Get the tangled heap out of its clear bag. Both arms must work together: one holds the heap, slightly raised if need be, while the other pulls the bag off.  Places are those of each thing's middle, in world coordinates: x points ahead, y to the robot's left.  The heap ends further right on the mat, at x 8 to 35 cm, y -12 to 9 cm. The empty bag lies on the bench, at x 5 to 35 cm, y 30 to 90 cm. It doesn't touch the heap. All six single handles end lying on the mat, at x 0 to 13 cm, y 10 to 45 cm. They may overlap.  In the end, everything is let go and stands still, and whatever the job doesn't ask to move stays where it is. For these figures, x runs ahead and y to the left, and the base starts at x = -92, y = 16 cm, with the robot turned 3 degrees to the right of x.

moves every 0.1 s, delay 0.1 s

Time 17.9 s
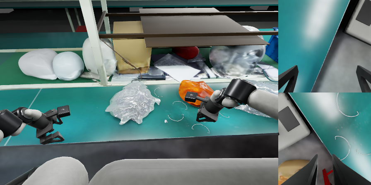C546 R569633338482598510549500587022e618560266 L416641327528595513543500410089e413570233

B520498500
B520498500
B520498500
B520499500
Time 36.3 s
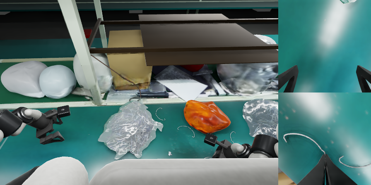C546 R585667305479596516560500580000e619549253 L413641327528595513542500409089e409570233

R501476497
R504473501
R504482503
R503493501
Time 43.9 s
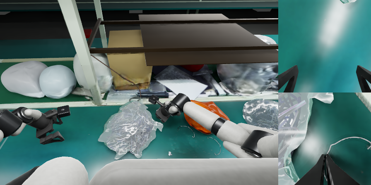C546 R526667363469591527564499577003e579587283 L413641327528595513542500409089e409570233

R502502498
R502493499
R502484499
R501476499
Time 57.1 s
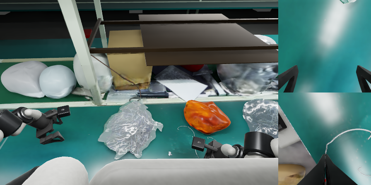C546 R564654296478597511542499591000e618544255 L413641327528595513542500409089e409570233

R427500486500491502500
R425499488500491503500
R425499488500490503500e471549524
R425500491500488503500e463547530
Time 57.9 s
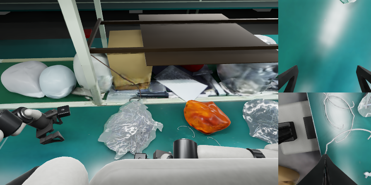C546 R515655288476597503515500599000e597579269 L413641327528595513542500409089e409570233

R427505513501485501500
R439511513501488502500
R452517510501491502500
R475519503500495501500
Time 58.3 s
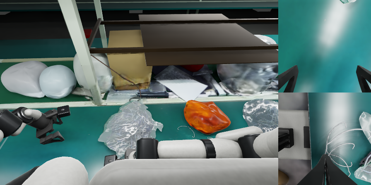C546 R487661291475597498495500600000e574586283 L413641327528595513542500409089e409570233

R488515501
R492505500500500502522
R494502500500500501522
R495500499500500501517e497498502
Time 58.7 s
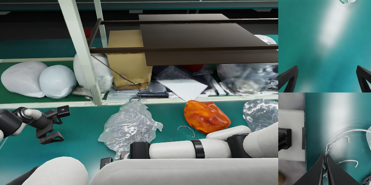C546 R484666292476597498492500600013e569587284 L413641327528595513542500409089e409570233

R496499500
R496498500
R497498502
R497498500
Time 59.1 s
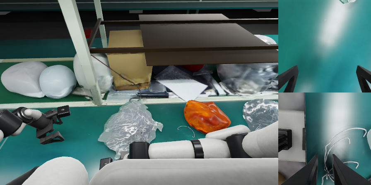C546 R483667291476597498492500600022e568587284 L413641327528595513542500409089e409570233

R498499499
hold
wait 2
R500490500
R501482500
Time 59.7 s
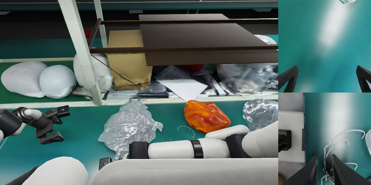C546 R482666292475597498492500600022e569587284 L413641327528595513542500409089e409570232

R518479506500505501500
R537482512501509501500
R561492519501514499500
R570497518501516499500
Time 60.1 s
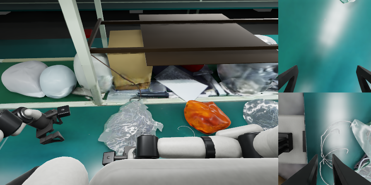C546 R489658294471596500499500600022e577584282 L413641327528595513542500409089e409570233

R570497519501517500500
R569497513499516500500
R568496514499516501500
R568496516501516501500
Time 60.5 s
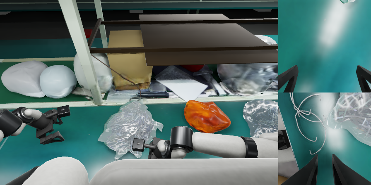C546 R514655303470595508522498598022e597575273 L413641327528595513542500409089e409570233

R569497515501516501500
R568496512499516501500
R569495513500517500500
R568494515501517500500
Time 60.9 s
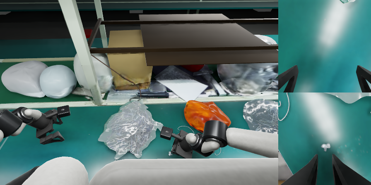C546 R540653311470594516543498590022e611562264 L413641327528595513542500409089e409570233

R567495513500516501500
R567495514500516501500
R570496515500516500500
R567495513499516501500
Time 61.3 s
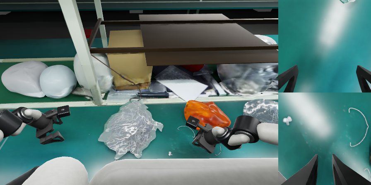C546 R565651318471592525563498578022e617547258 L413641327528595513542500409089e409570233

R566494515500516501500
R565493516500515501500
R551504513500512501500
R538514511501509501500
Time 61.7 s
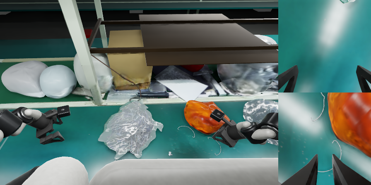C546 R590650324476592531578500563022e619540257 L413641327528595513542500409089e409570233

R515519503500504501500
R499520496
R494511497
R498505497
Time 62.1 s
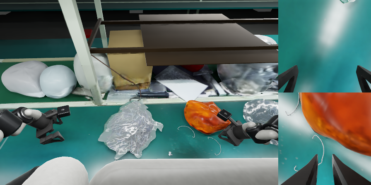C546 R597655327477591533582499558022e619543257 L413641327528595513542500409089e409570233

hold
R501500498
hold
R501507499500500501493
R502513499500500501493
R501519498
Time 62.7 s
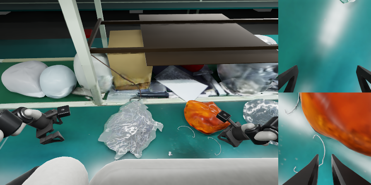C546 R598658327477592533581500558017e618545257 L413641327528595513542500409089e409570233

R496520498
R497516500
R497512500
R498507501
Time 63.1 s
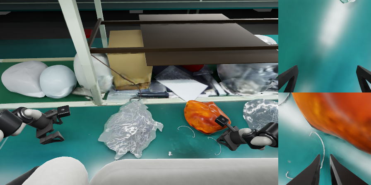C546 R598665326477592532581500558015e618551258 L413641327528595513542500409089e409570233

R497505501
R498504501
R498504501
R498503500500500501485
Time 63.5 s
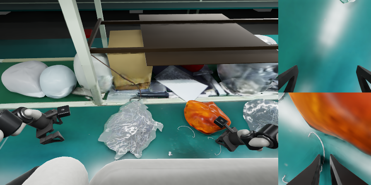C546 R598667326476592533581500558015e617553258 L413641327528595513542500409089e409570233

R498504500500500500485
R496503498
R496502498
R496498497
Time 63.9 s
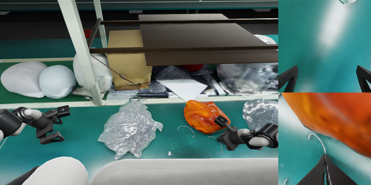C546 R599667327477591533581499558001e617553258 L413641327528595513542500409089e409570233

R496493495
R498485492
R503478492
R506476499
R505479503
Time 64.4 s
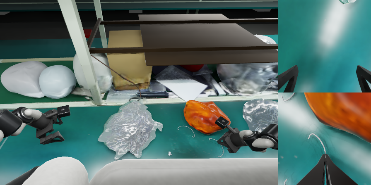C546 R597663323475592531581502559001e618549257 L413641327528595513542500409089e409570233

R501487503
R500494501
R500497501
R500497501
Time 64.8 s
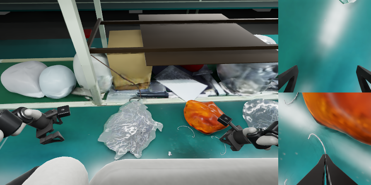C546 R598659323476592532581501559001e619545257 L413641327528595513542500409089e409570233

R500497501
R500497502
R500498502
hold
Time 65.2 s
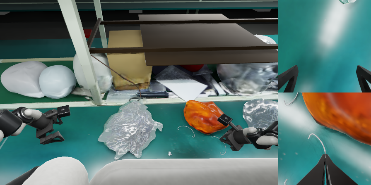C546 R598659324476592532581501558001e619545257 L413641327528595513542500409089e409570233

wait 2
R491498497500498500499
R483498495501497500499
R466498490501494500499
R458498486502492499499
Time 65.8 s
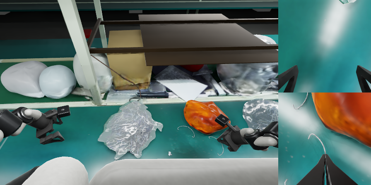C546 R593658322475591533580500560001e618545257 L413641327528595513542500409089e409570233

R445497483502491500499
R440497483502491499499
R435496484502490499499
R434496485502490500499
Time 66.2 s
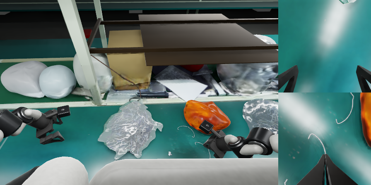C546 R572658315472591532572497569001e618548257 L413641327528595513542500409089e409570233

R435496486502492500499
R435496486502492500499
R432496486502492501499e485543501
R432497486502492501499e480548500
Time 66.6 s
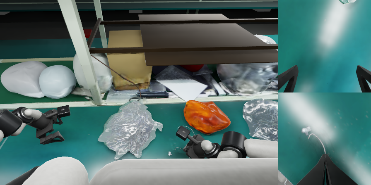C546 R547656310470590531563494577001e614559259 L413641327528595513542500409089e409570233

R431499484502492501499
R431500484502491500499
R430500491502489501499
R431501497503488500499e456547505
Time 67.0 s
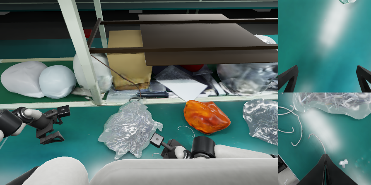C546 R520656304466589530553492584001e604577260 L413641327528595513542500409089e409570233

R444509500502491500499e459541499
R454516499500494502499
R477521497499497500499
R491517498e488513489
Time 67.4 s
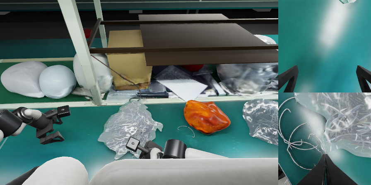C546 R501660305463588529543489589001e590591262 L413641327528595513542500409089e409570233

R496507499500500501522e494509488
R497504495498500501522
R498500496498500501516
R499500497
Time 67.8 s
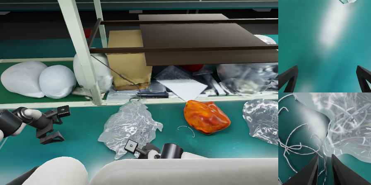C546 R500663305463588530543488589021e587594260 L413641327528595513542500409089e409570233

R499500497
R499501498
R499500498
hold
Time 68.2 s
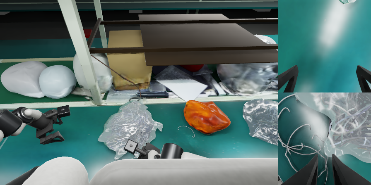C546 R500663305463588529543489590021e587594260 L413641327528595513542500409089e409570233

hold
hold
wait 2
R501491500
R501483500
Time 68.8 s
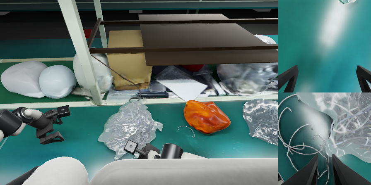C546 R499663304463588528543489590021e588594260 L413641327528595513542500409089e409570233

R516479502500495498500
R534481503500491495500e529473508
R553486515499485491500e538453521
R557489522498481489500
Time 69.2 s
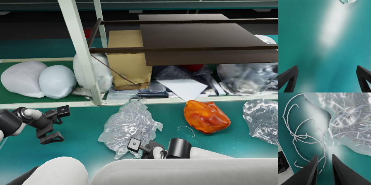C546 R505656303461590522534492594021e594587263 L413641327528595513542500409089e409570233

R559488540500481489500
R554486549501484491500
R550487553501486492500
R546488552500487493500
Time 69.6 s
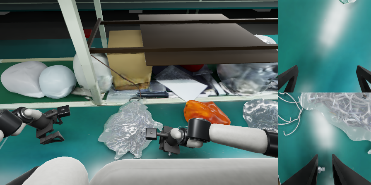C546 R525652316468594509509493599021e604566273 L413641327528595513542500409089e409570233

R545488553500486493500
R545487554500485493500
R544489550499483492500
R542492546499481491500
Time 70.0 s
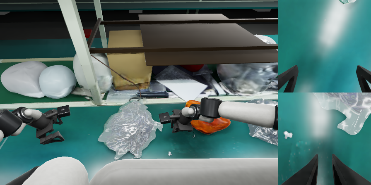C546 R543650334475597500488497599021e605555279 L413641327528595513542500409089e409570233

R528504534500485494500
R519516525500491496500
R508520510499496498500
R500519499
